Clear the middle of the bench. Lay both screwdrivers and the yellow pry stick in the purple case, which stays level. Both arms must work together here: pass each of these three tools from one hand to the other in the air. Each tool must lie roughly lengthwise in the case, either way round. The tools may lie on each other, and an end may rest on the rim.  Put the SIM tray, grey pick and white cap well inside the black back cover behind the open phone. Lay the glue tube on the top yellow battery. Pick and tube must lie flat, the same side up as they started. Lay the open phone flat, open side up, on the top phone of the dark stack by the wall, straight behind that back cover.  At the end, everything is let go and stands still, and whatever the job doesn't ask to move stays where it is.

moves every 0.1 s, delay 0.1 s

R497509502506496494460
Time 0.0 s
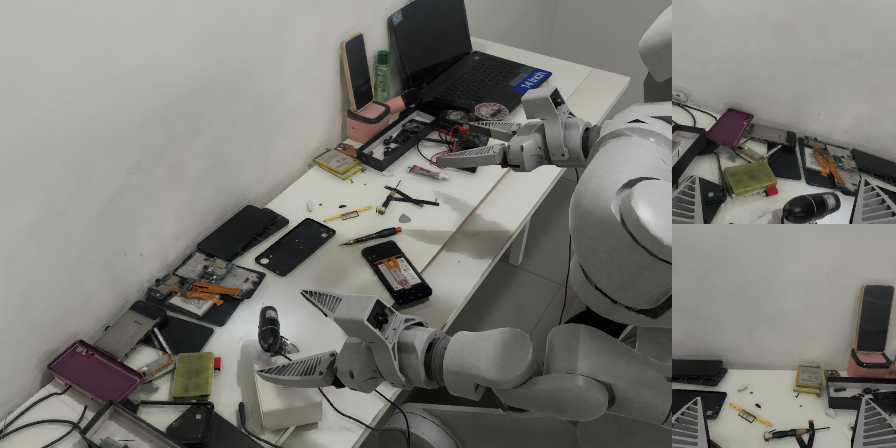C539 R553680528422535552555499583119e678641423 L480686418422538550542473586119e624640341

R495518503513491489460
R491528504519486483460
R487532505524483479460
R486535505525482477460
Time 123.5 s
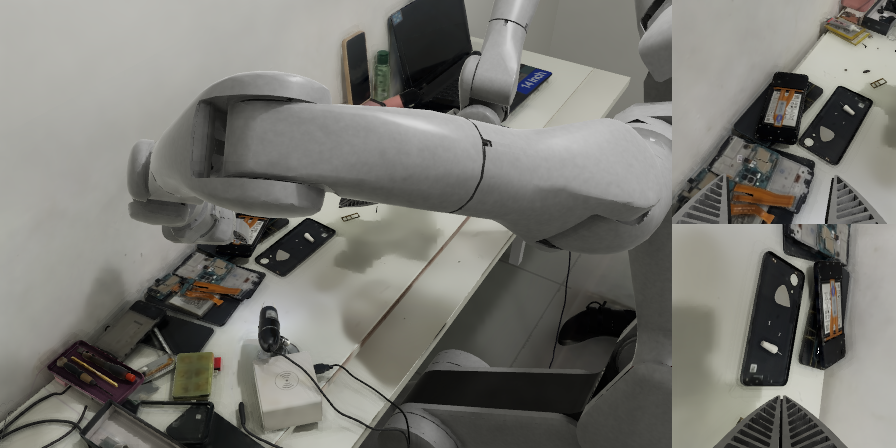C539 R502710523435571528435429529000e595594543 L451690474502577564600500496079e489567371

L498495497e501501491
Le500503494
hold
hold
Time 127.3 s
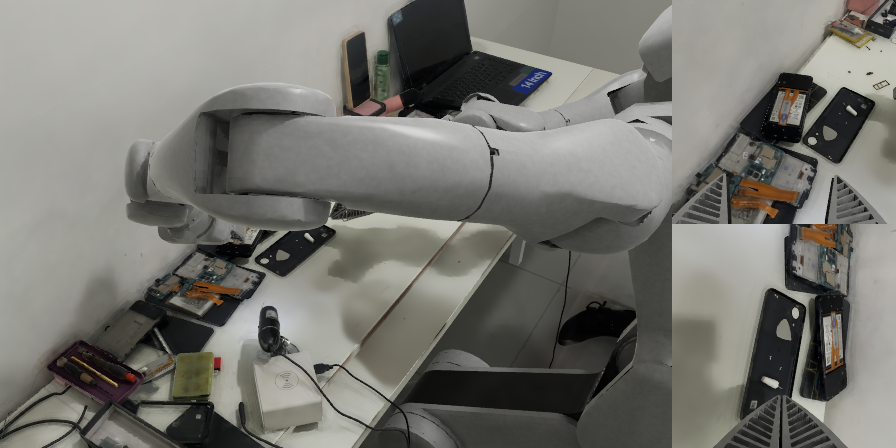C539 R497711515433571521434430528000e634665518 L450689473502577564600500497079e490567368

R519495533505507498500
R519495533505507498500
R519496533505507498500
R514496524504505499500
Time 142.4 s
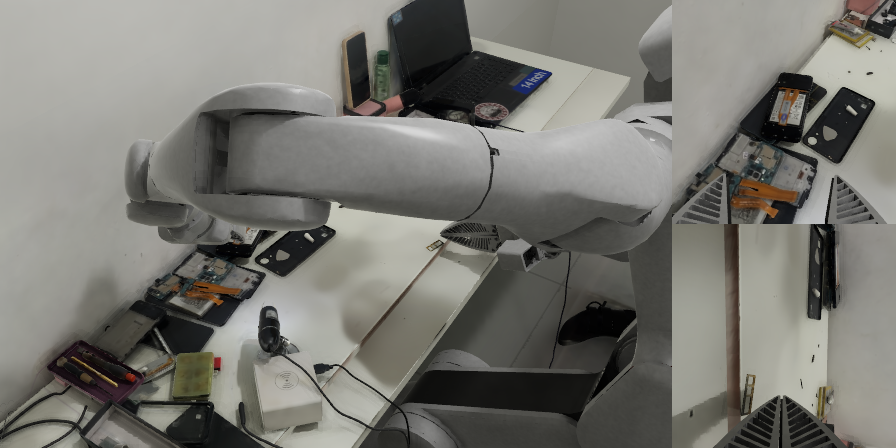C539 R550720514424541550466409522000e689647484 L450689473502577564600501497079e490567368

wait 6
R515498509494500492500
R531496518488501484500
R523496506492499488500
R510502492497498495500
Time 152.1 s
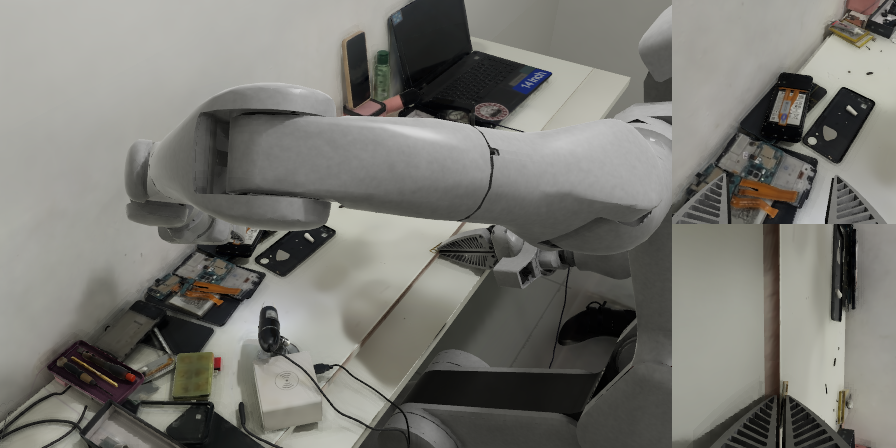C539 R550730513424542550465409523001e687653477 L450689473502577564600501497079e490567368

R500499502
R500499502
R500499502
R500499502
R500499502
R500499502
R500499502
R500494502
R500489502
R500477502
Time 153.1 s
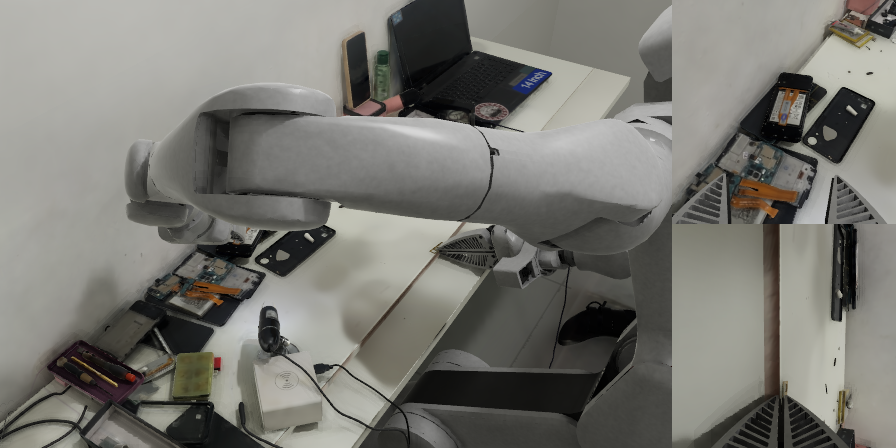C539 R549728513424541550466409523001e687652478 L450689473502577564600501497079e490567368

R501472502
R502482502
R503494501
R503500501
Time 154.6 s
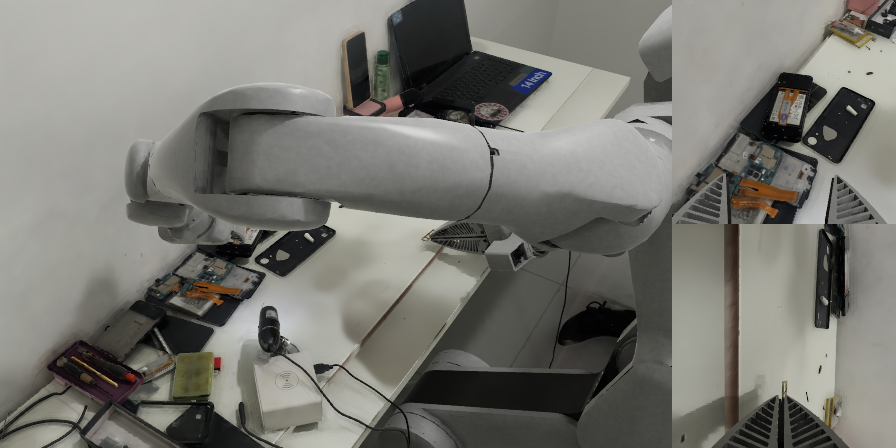C539 R540723513425547545459412524001e682656484 L450689473502577564600501497079e490567368

R427488504498490496499
R426487504498490496499
R427489504498490495500
R427489504498490495500
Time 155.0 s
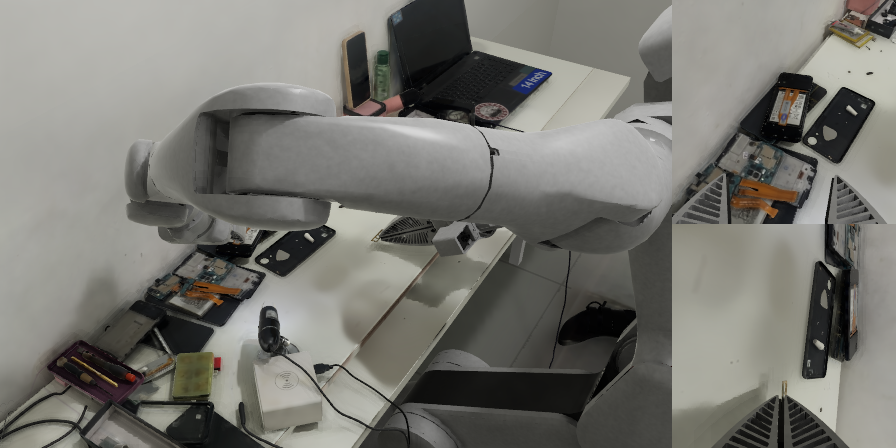C539 R514722514424557533447418521001e662668493 L450689473502577564600501497079e490567368

R426488504498490496500
R426488503498490496500
R437496504498492497500
R448505504499494498500
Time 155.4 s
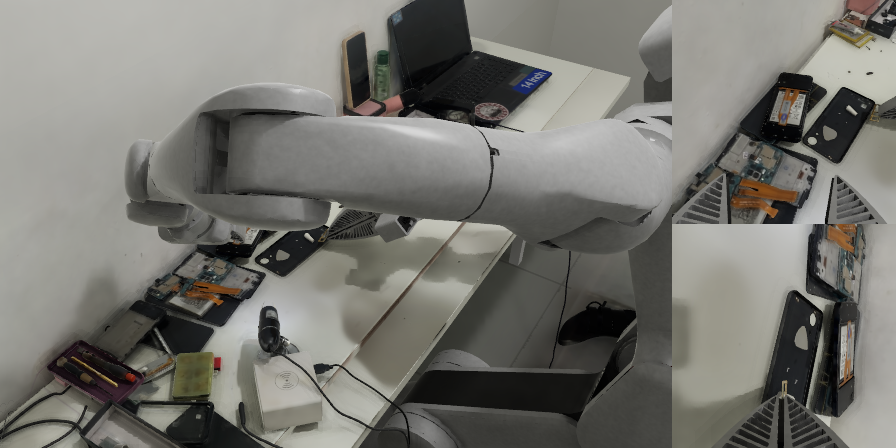C539 R489721515426563521439423517001e640675500 L450689473502577564600501497079e490567368

R469512502499496499500
R483511500
R492509499
R495508497
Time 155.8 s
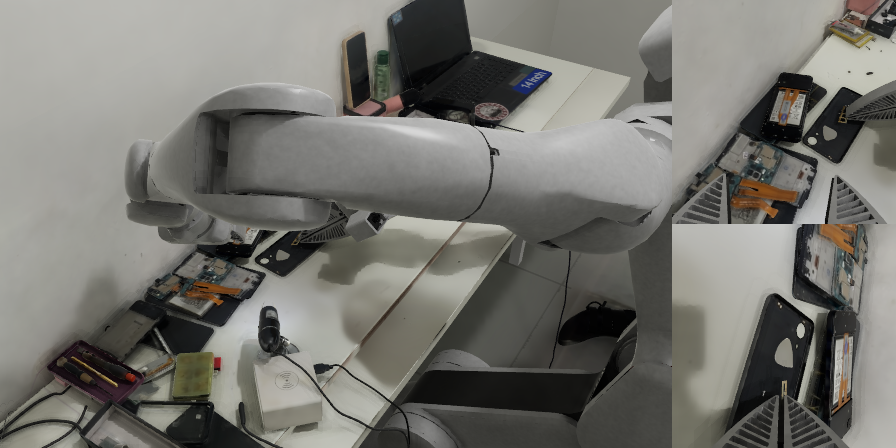C539 R481726516426564519438423516001e631677501 L450689473502577564600501497079e490567368

R496504497500499500514
R497501497500499500512
R503498496500499500509
R510498495
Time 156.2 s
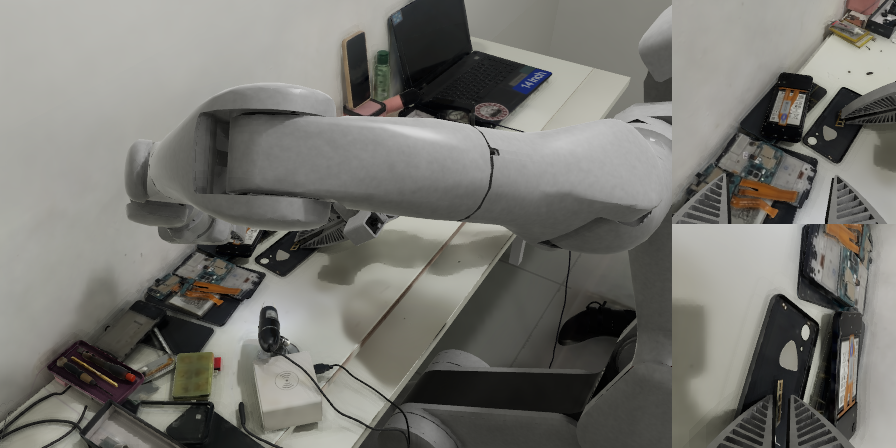C539 R481727515426564518438423515010e631677501 L450689473502577564600501497079e490567368

R512491495
R510484497
R504487499
R501496500
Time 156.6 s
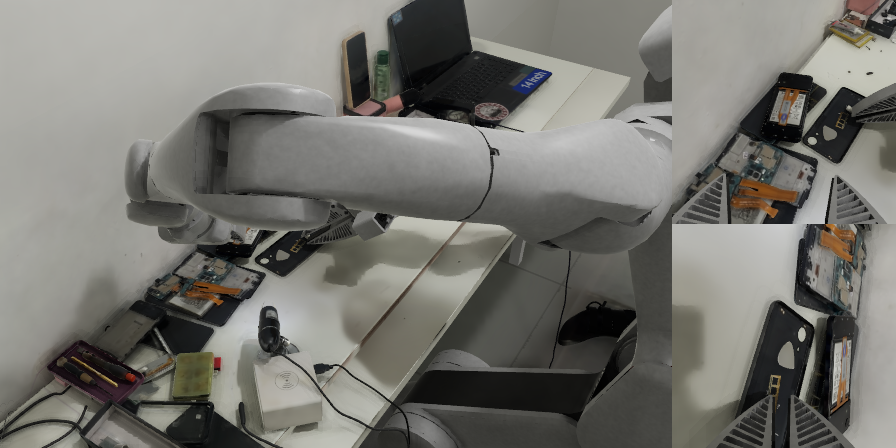C539 R484722514426564518437423515010e633676502 L450689473502577564600501497079e490567368

hold
hold
R501496500
R501491500
R509485503
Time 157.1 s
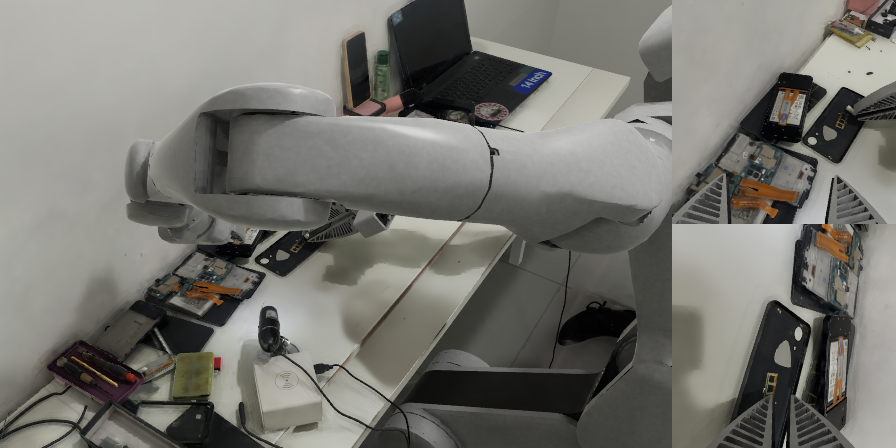C539 R485721514426565518437424515010e635675504 L450689473502577564600501497079e490567368

R516481507
R527484509
R534486510
R535489509
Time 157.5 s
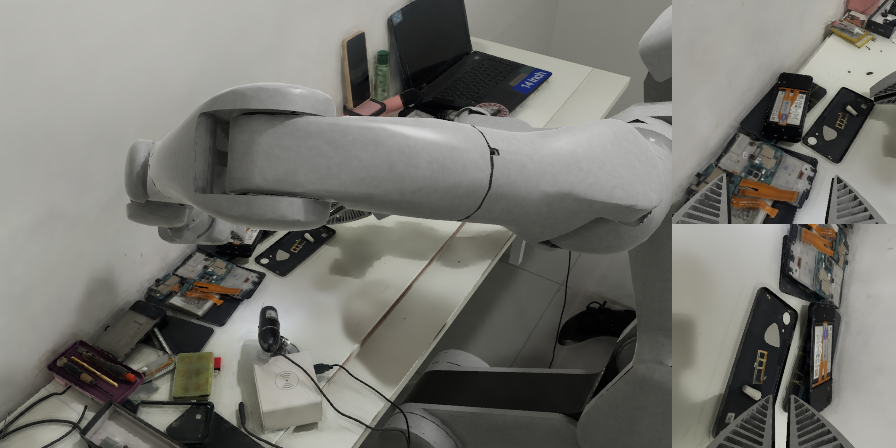C539 R493712519425564518438423515010e642671507 L450689473502577564600501497079e490567368

R532491507
R524495504
R518498502
R509500500
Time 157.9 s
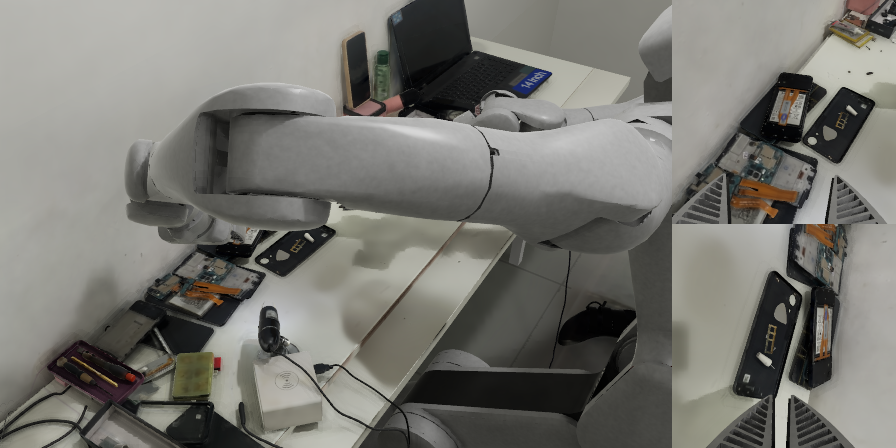C539 R503708522425564518438423515010e651665511 L450689473502577564600501497079e490567368

R504502499
R501501498
R500501499
hold
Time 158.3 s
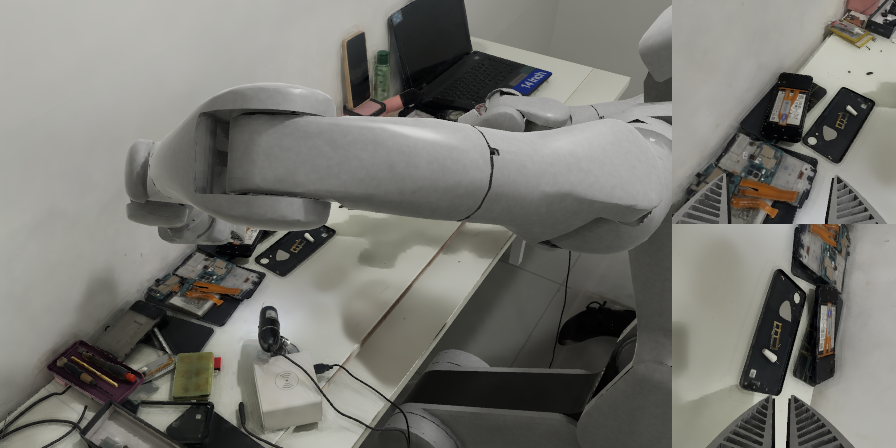C539 R504709522426564518437423515010e652664511 L450689473502577564600501497079e490567368

hold
hold
hold
hold
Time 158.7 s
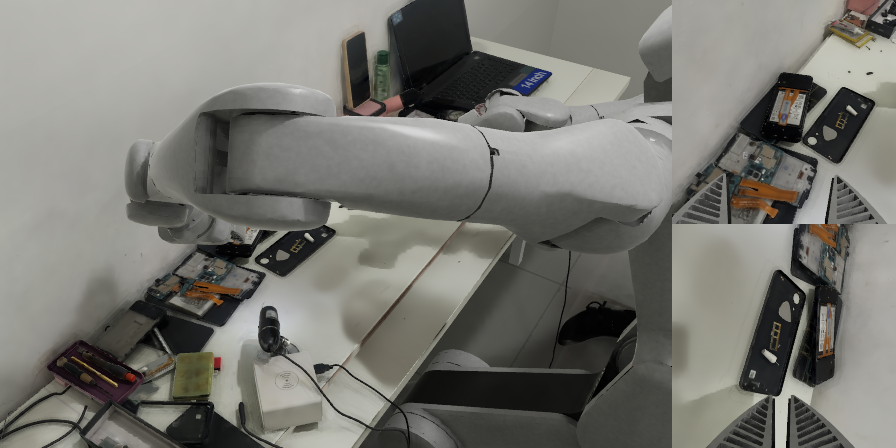C539 R504709522426564518437423515010e652664511 L450689473502577564600501497079e490567368

hold
hold
hold
hold
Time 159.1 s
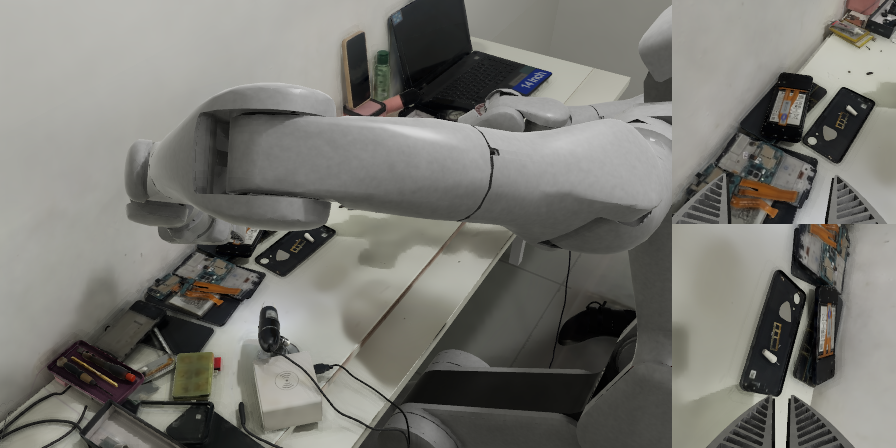C539 R504709522426564518437423515010e652664511 L450689473502577564600501497079e490567368

hold
hold
hold
hold
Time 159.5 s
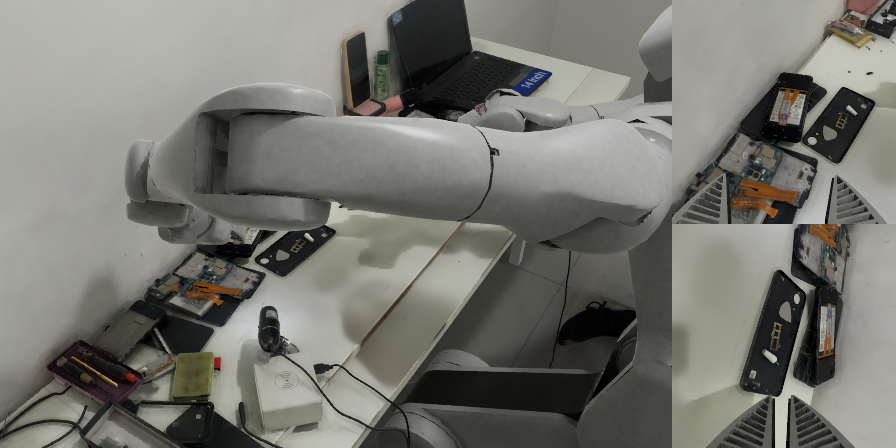C539 R504709522426564518437423515010e652664511 L450689473502577564600501497079e490567368

done
